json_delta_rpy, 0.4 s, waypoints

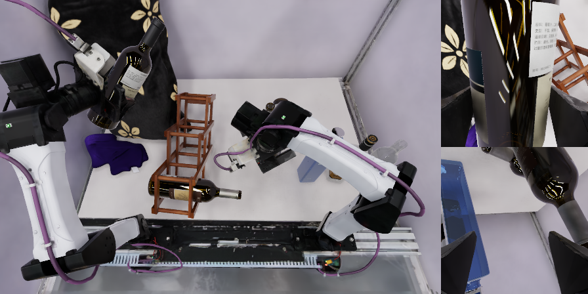R 248 -133 255, 40 -10 -91, 83 46 31, 83. L 293 283 426, 80 -48 -36, -58 -77 -27, 75. Camera -112 13 853, 49 3 -87, 1 -100 -3

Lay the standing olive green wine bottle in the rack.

{"right": {"position": {"x": 49.9, "y": 41.6, "z": -52.2}, "rotation": {"roll": -19.7, "pitch": 8.1, "yaw": 24.1}, "grip": 1.00}, "left": {"position": {"x": 0.0, "y": 0.0, "z": -0.2}, "rotation": {"roll": 0.0, "pitch": 0.1, "yaw": 0.0}, "grip": 0.41}}
